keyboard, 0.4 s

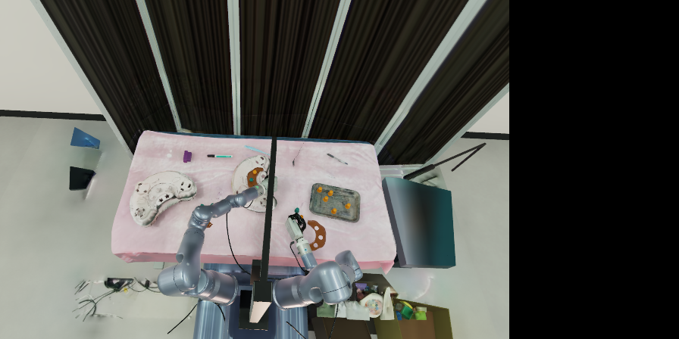R 263 1340 519, 50 57 65, -79 0 61, 16, tips -18 97 114, -36 115 137, -40 79 98, -50 82 79, -68 78 74. L 74 1324 688, -37 80 47, 92 26 28, 83, tips -8 73 134, 4 146 142, 15 78 86, 28 81 72, 46 79 68. Camera 1382, 2 86 51, 100 -3 0

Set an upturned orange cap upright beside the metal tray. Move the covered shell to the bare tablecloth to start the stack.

R> a2 f10 s1 x7 L> f5 x17
